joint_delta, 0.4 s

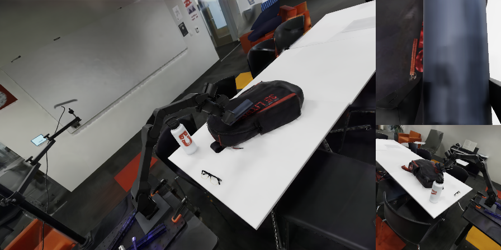R joints -2 138 119 -40 6 17, 590 -42 184, 51 -13 -85, -34 -94 -7, 53. Camera 69 -692 690, 36 82 -45, 67 -56 -48

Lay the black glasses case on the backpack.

R534595637481450329485
